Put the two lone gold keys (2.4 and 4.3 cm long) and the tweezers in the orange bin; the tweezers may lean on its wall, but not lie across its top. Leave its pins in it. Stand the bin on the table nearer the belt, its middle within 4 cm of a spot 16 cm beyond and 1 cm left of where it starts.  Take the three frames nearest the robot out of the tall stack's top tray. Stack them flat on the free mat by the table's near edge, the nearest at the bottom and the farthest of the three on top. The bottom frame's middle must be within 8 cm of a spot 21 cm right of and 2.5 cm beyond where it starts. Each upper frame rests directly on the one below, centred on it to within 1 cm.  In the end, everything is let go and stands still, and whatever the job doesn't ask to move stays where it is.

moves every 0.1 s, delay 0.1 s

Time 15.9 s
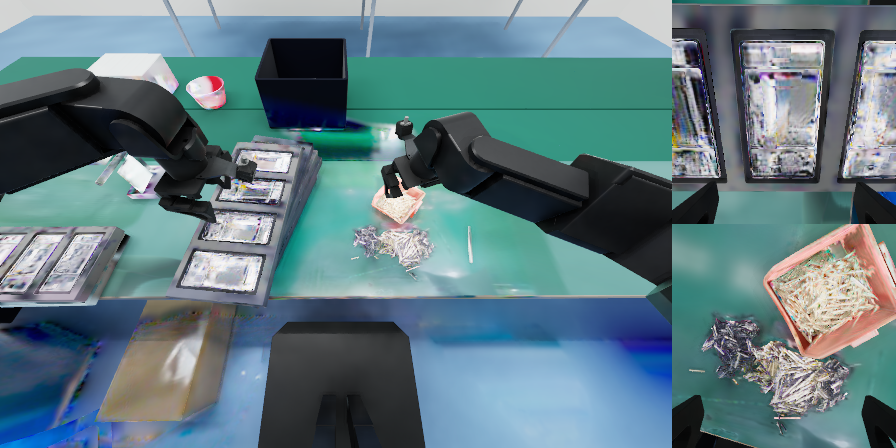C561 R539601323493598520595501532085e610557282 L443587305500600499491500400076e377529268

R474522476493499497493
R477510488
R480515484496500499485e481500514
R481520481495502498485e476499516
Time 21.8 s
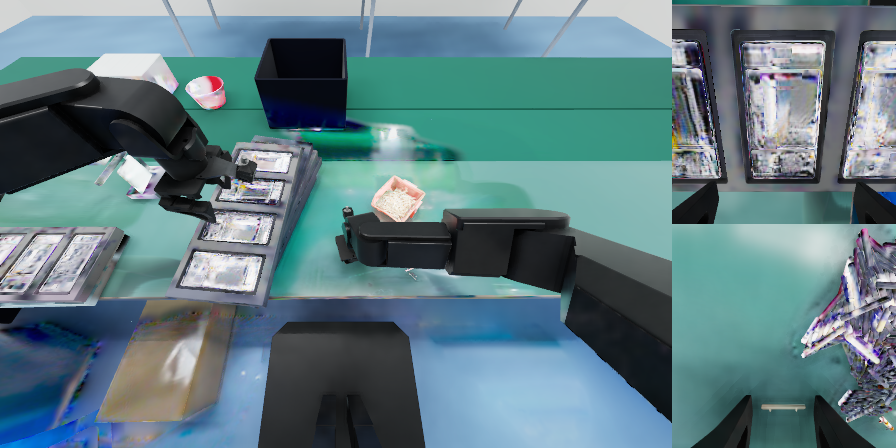C561 R513645299500600500597500524033e580576287 L443587305500600499491500400076e377529268

R501502498499500500494
R500502497499500500494
R501502497499500500494
R501502497499500500494
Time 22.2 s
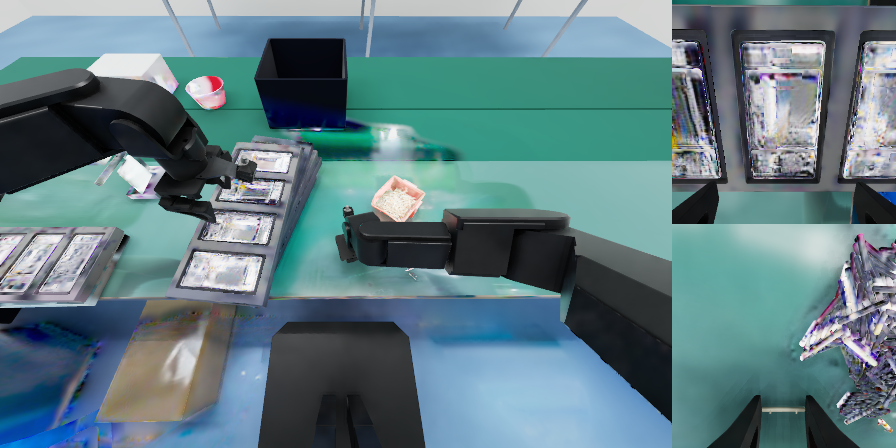C561 R513645299500600500597500523024e580576287 L443587305500600499491500400076e377529268

R500502497499500500494
R501502497499500500495
R501502497499500500495
R501491497499500500507
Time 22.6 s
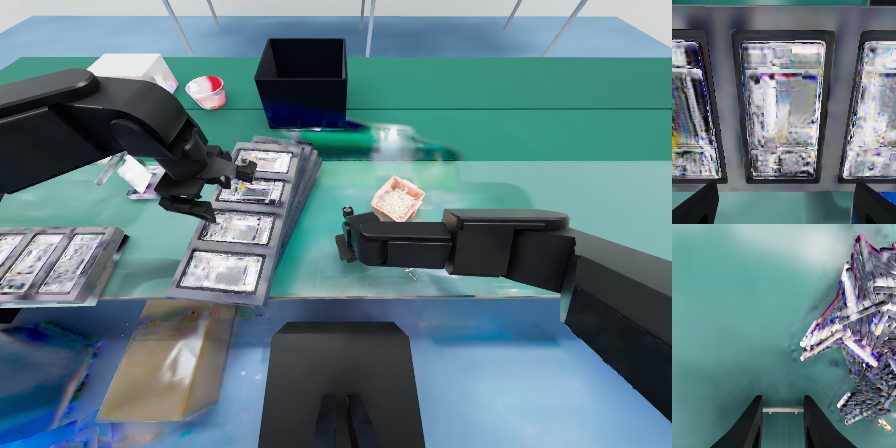C561 R513645299500600500597500523022e580576287 L443587305500600499491500400076e377529268

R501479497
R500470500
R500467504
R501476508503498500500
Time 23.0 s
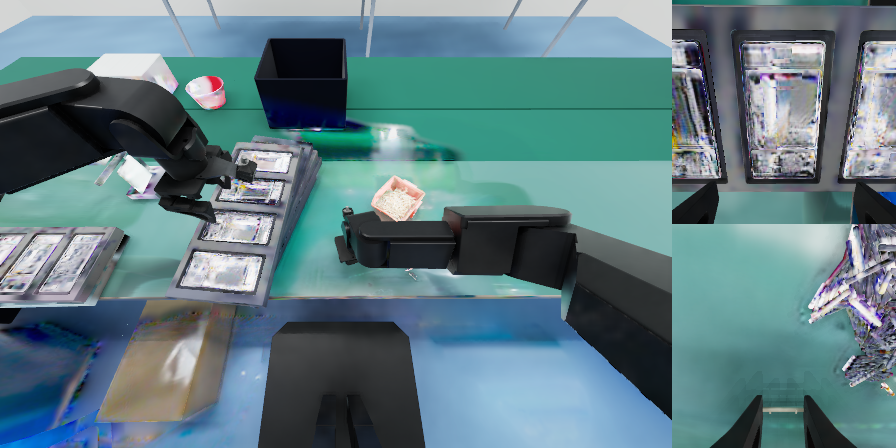C561 R513641296500600497597501523022e580575288 L443587305500600499491500400076e377529268

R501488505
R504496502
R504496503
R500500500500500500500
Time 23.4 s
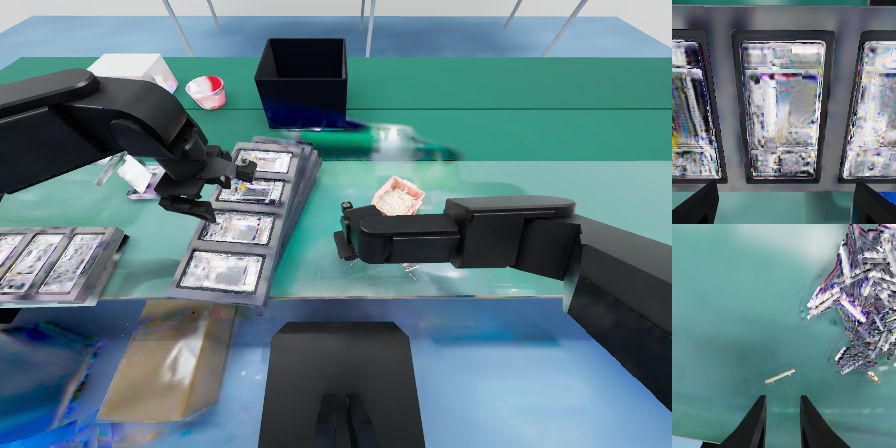C561 R512636297500600499597501524019e580572291 L443587305500600499491500400076e377529268

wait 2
R502499501
R502502500500494500500
R502505499500488500500
R504507499501485499510
R507506502502484498510
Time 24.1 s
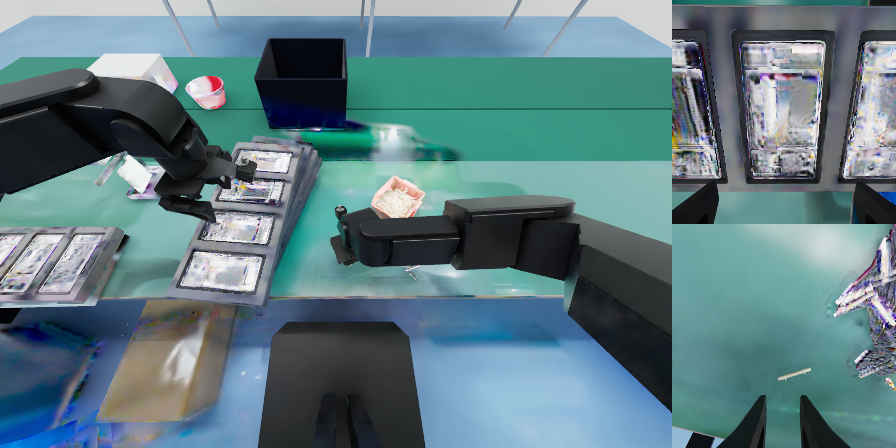C561 R510638295498600497593503537021e580572291 L443587305500600499491500400076e377529268

R509503505502490498506
R509503506502491498514
R507505505502487499514
R509505506502490498507
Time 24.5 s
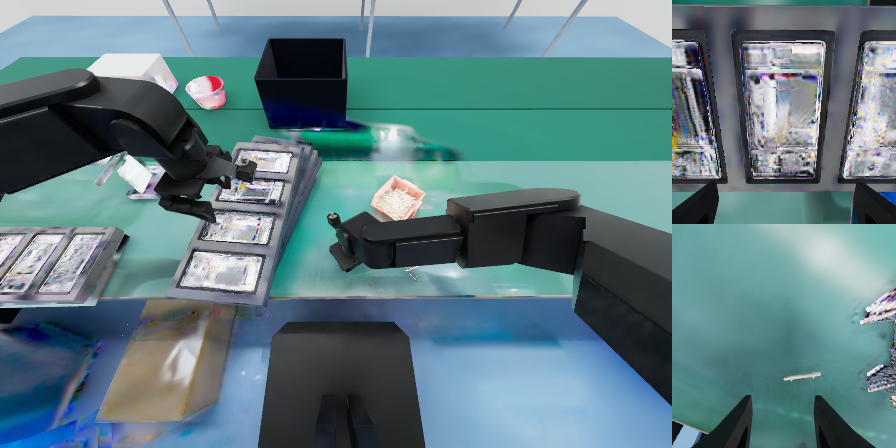C561 R510640293498600497584503555037e580569292 L443587305500600499491500400076e377529268

R509504507502492498500
R507504506502490499500
R508503507502494498500
R509501508
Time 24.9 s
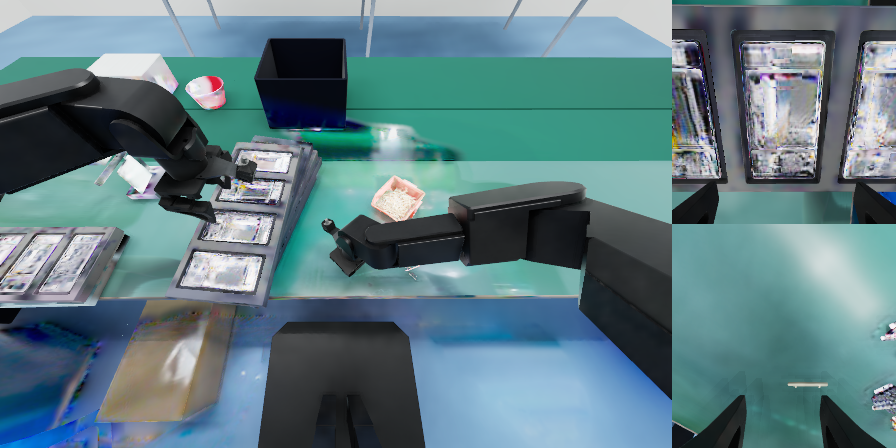C561 R510642292498600498574503567041e581568293 L443587305500600499491500400076e377529268

R507500508
R506499507
R506499507
R506499507
R505500506
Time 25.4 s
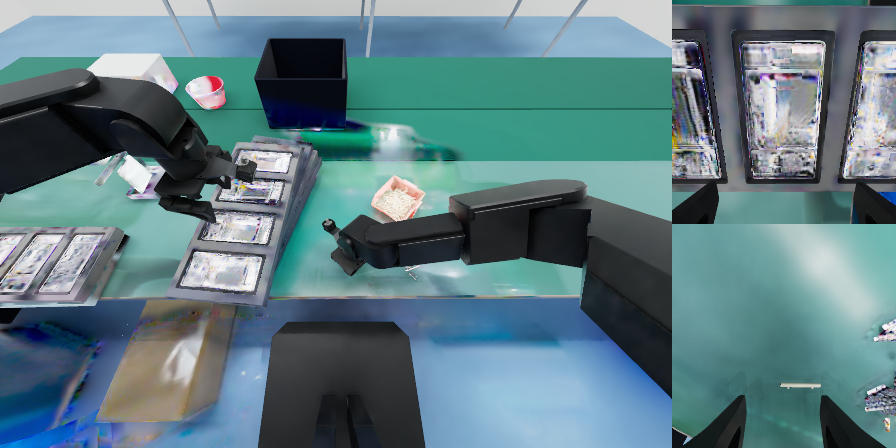C561 R511642293499600499574501567041e581567294 L443587305500600499491500400076e377529268

R504500503
hold
hold
hold
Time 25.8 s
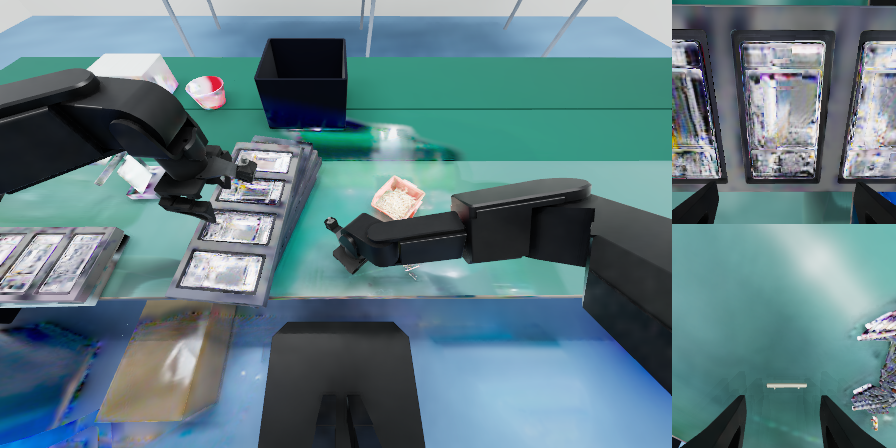C561 R512642294500600499574500567041e581566294 L443587305500600499491500400076e377529268

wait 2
R500502501
R501505501
R502506501
R503508500
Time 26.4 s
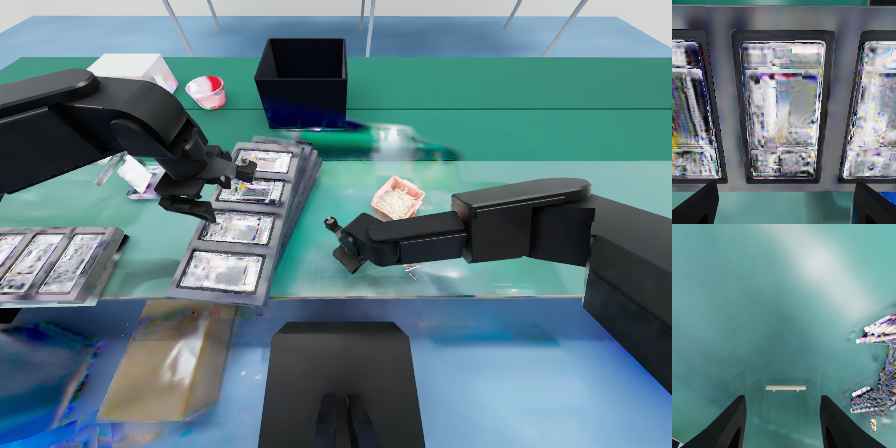C561 R512642295500600500574500567041e581566294 L443587305500600499491500400076e377529268

R502509499
R502509497
R501509497
R500509497
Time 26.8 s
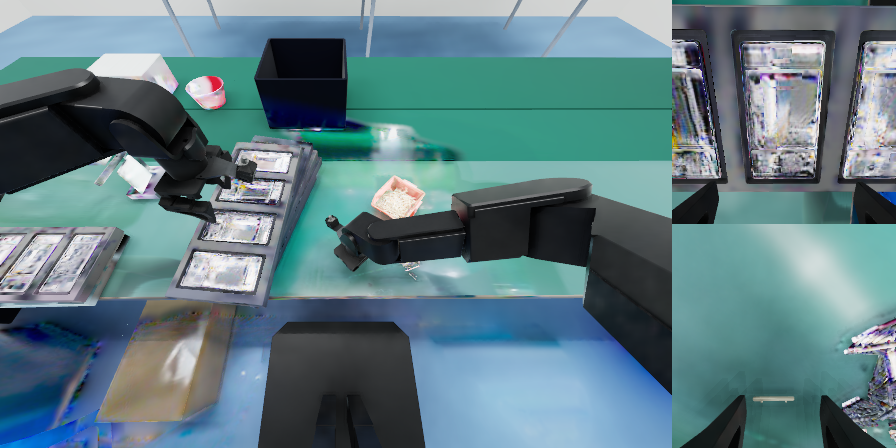C561 R513643297500600501574499567041e581566294 L443587305500600499491500400076e377529268

R500508496
R499506494
R499505492
R499505492
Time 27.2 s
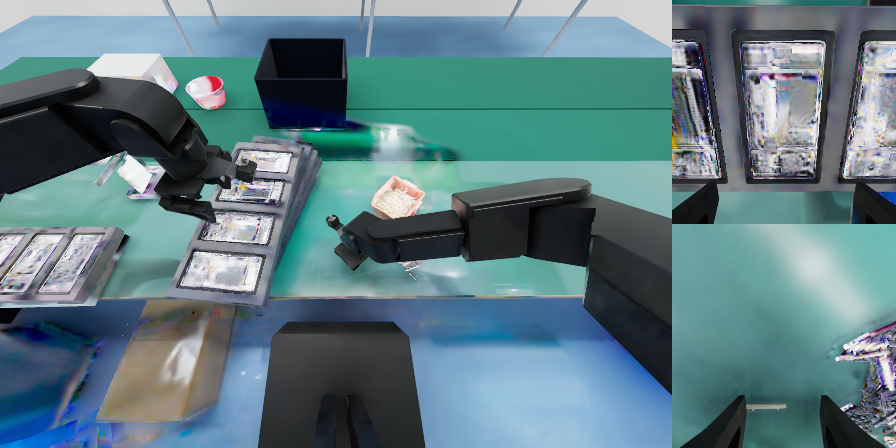C561 R513644298500600502574499567041e581566294 L443587305500600499491500400076e377529268

R498505492
R498505492
R498504494
R498502497
hold
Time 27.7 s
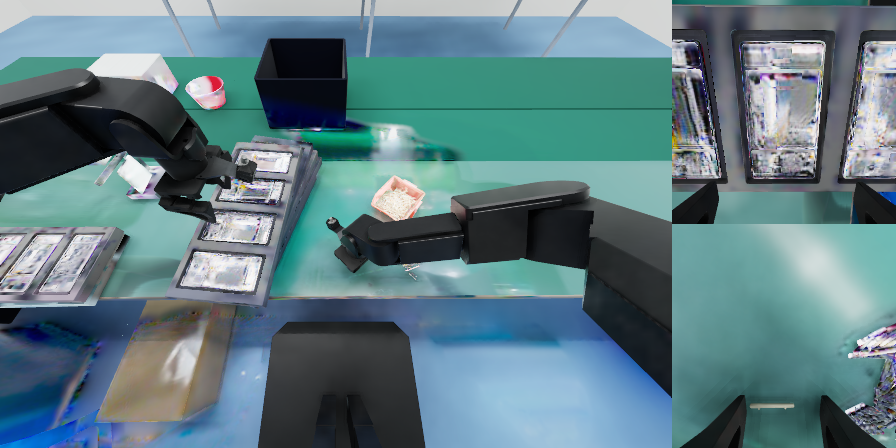C561 R513645296500600501574499567041e581567293 L443587305500600499491500400076e377529268

hold
R500502499
R500504499
R500504499
R501504499
R502504500
R501504499
R501504499
R501504499
R501504499
R501504499
R502503499
R502501499
R501501499499501500495
R500501499499500500495
R500501500500500500494
R500501500500501500494
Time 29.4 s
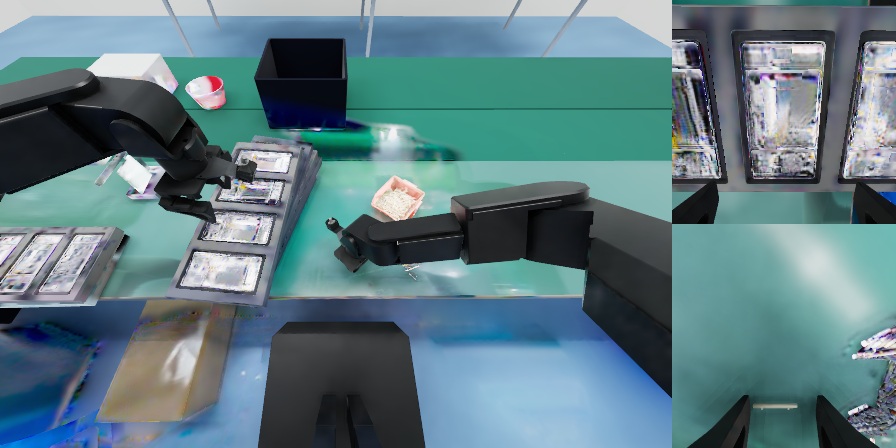C561 R513645296500600500574500567036e581567293 L443587305500600499491500400076e377529268

R501501500500501500494
R501501500500500500494
R500501500500500500494
R500501500500500500494
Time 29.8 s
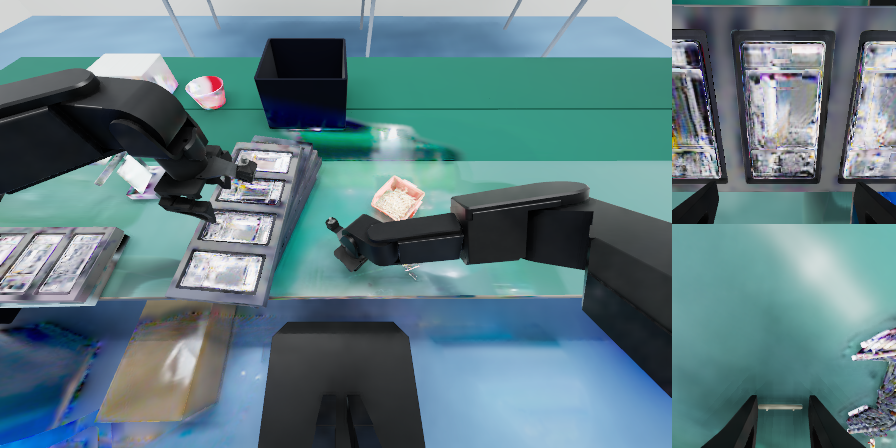C561 R513645296500600500574500567027e581567293 L443587305500600499491500400076e377529268

R501501499500500500494
R501501499500500500494
R500501499499500500494
R500501499499500500495
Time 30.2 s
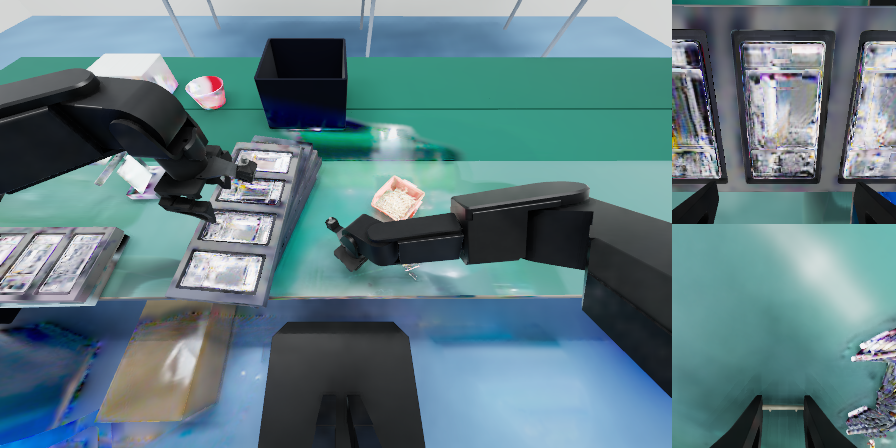C561 R513645296499600501574500567023e581567293 L443587305500600499491500400076e377529268

R500501499500500500495
R501501499500500500507
hold
hold
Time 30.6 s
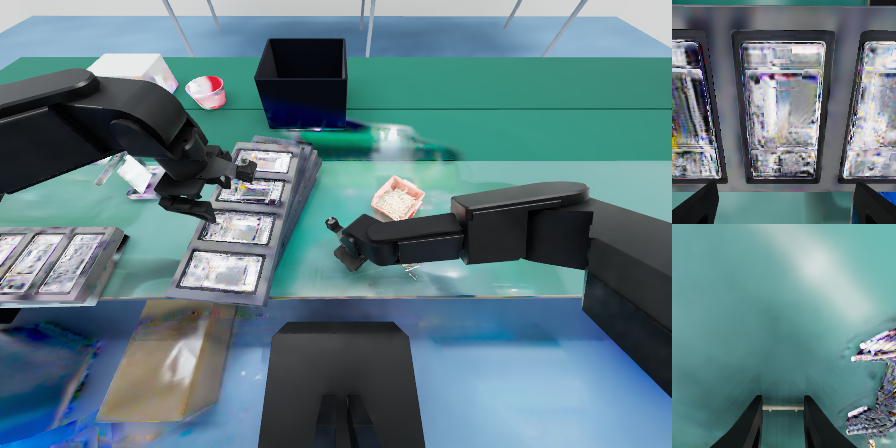C561 R513645296499600501574500567023e581567293 L443587305500600499491500400076e377529268

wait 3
R500490499
R500479499
R499470500
R498465502
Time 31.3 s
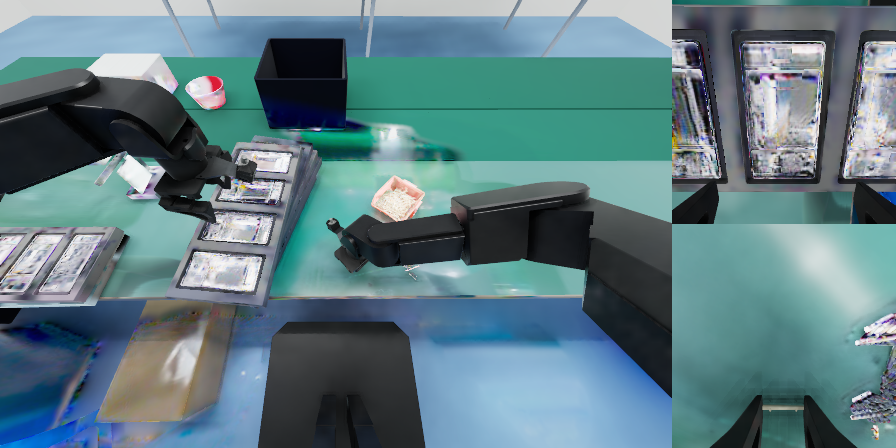C561 R513643294501600498575500566023e582567293 L443587305500600499491500400076e377529268

R499474508
R499485507
R500492504
R500492503
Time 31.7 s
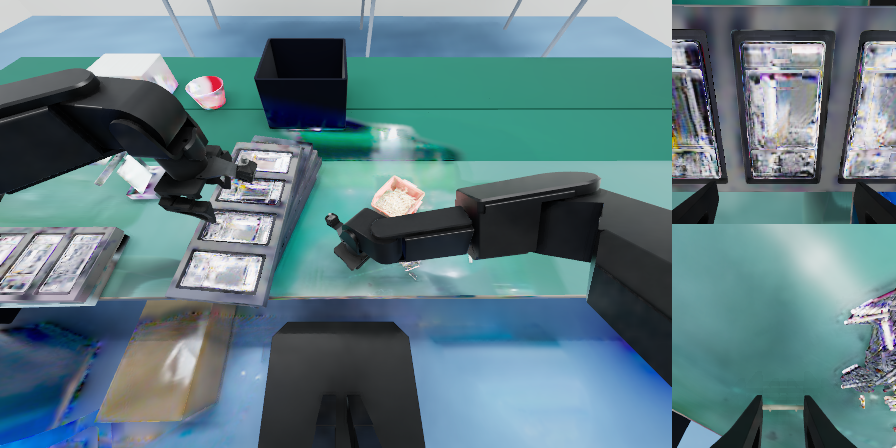C561 R513638294500600499574500567023e582564295 L443587305500600499491500400076e377529268

R500492503
R500493504
R500494505
R500495504
R500498501
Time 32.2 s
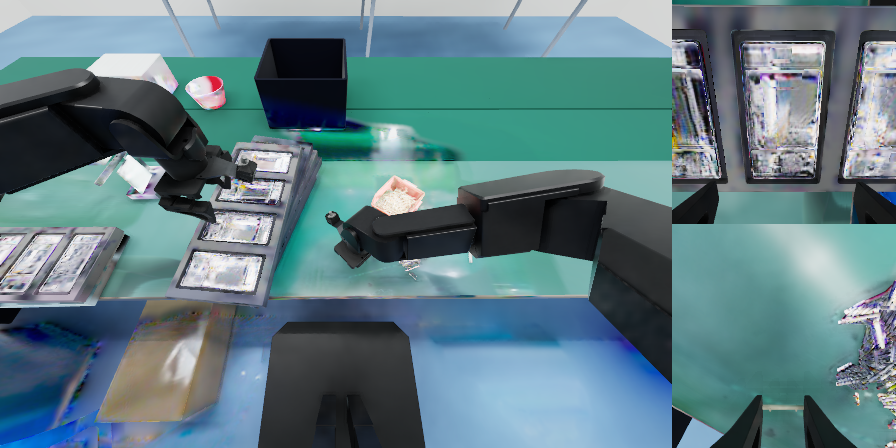C561 R513636295500600500574500567023e583563295 L443587305500600499491500400076e377529268

hold
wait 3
R507487510500502500500
R514475519500503500500
R518472530502503500500
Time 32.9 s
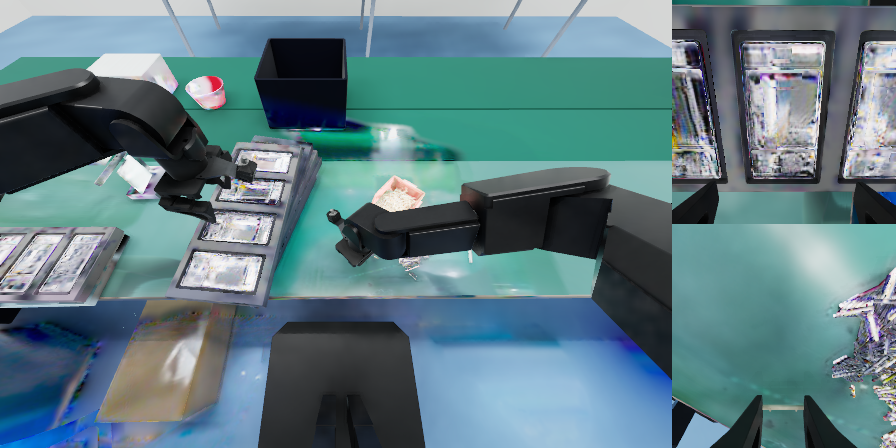C561 R515633296500600498575501566023e585561295 L443587305500600499491500400076e377529268

R518477529501503500500
R518483526500504500500
R513491518501503500500e508481504
R516497523501503499500e507482504
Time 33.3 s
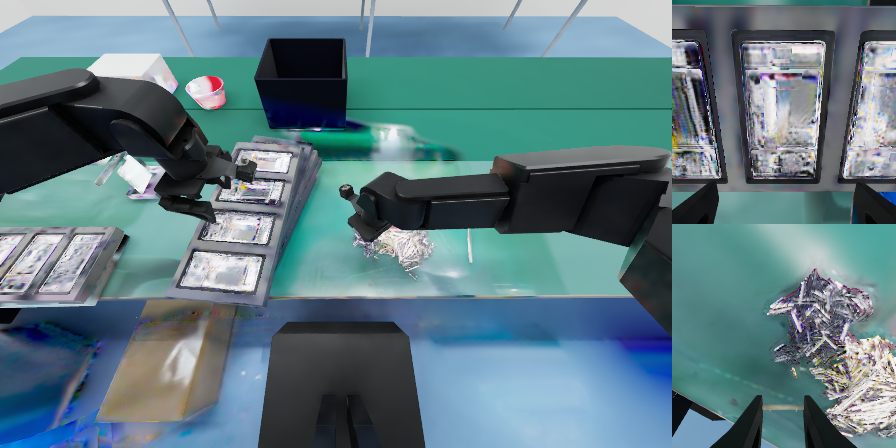C561 R521624306498600499577502563023e592552296 L443587305500600499491500400076e377529268

R519500527501502498500
R526503534500506498500
R520502525500505498500
R518501527501504499500
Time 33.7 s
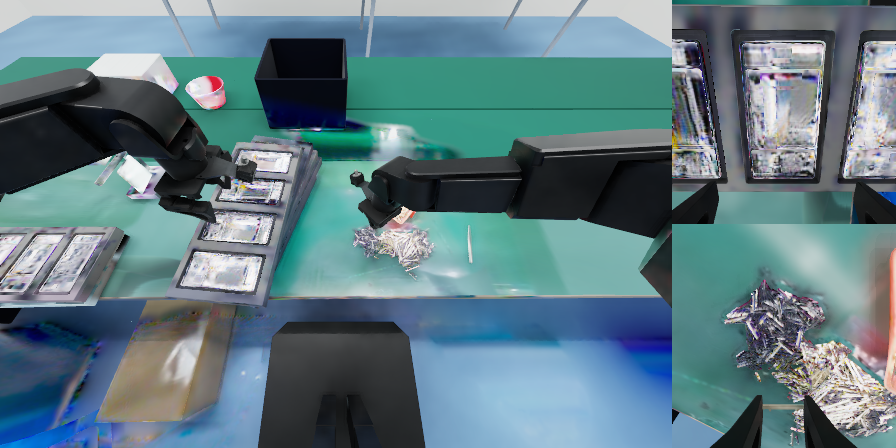C561 R528623315500600498579501561023e596547297 L443587305500600499491500400076e377529268

R518501528501503500500
R526502536501506499500
R521501526501505498500
R519501526501504498500
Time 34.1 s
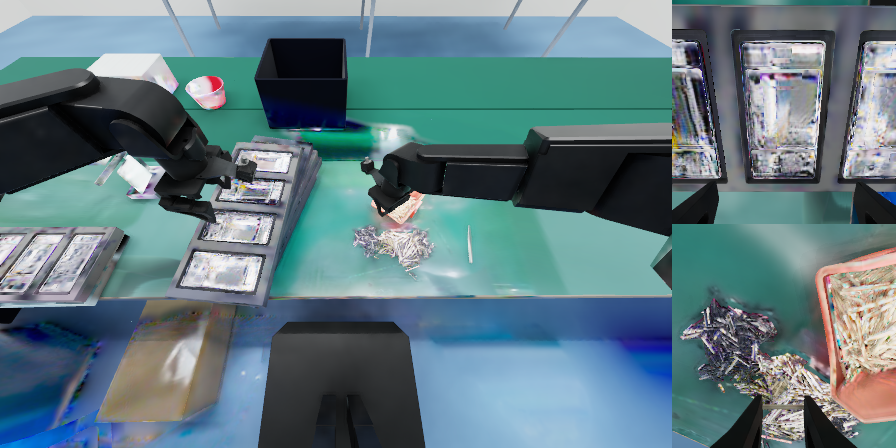C561 R534623325499600498581502559023e598544296 L443587305500600499491500400076e377529268

R519502528501503499500
R526501536501506499500
R520500526501505499500
R520506525501505499500
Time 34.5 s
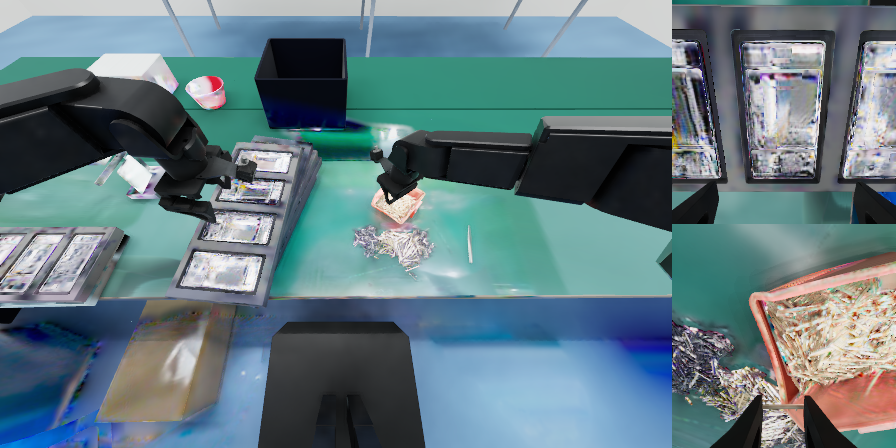C561 R540623334499600499583501556023e599542296 L443587305500600499491500400076e377529268

R518511524500503499500
R520512526500505498500
R515511521500504499500
R504507511
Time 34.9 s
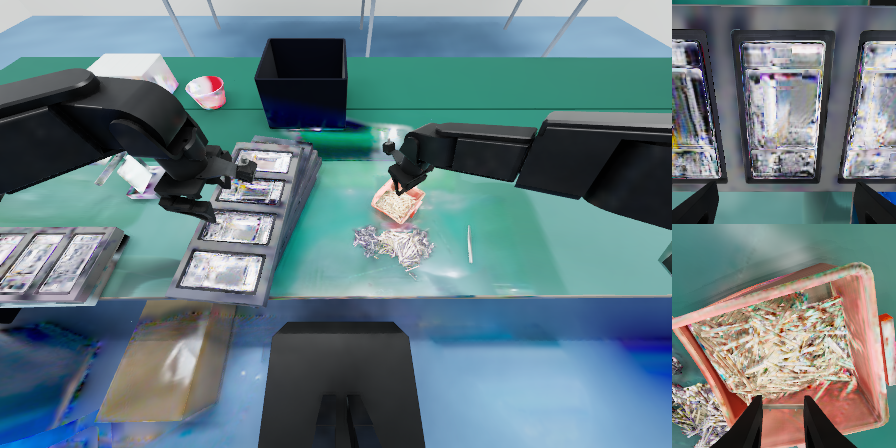C561 R549626343500600499585500552023e600542296 L443587305500600499491500400076e377529268

R496510504
R492514500
R493516499
R495515499
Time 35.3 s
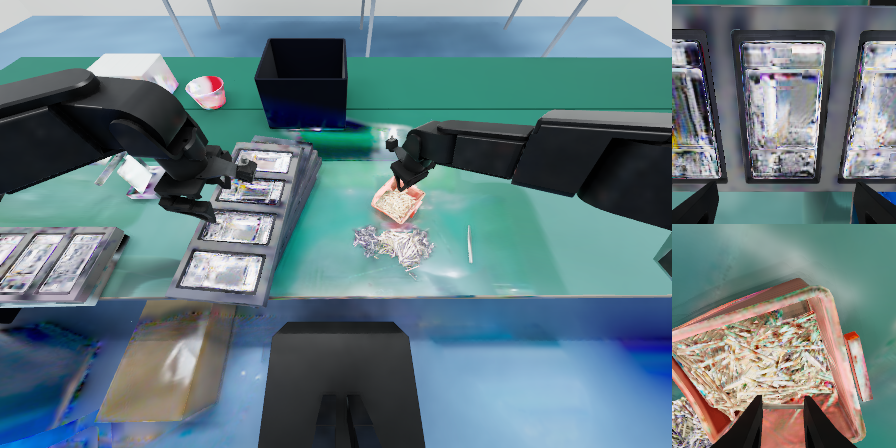C561 R550627347500600501586500551023e598542296 L443587305500600499491500400076e377529268

R497517497
R496519495
R495519494
R495518494
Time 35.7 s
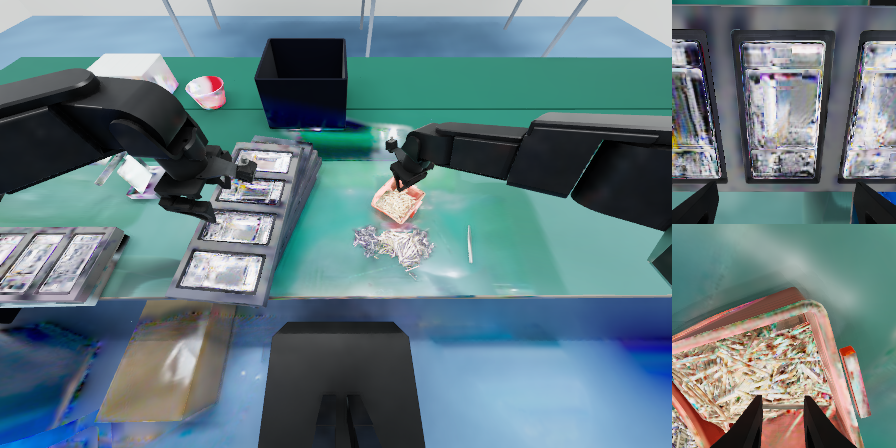C561 R551629348499600501586500550023e597543297 L443587305500600499491500400076e377529268

R495515494
R496513494
R495511494
R495511494
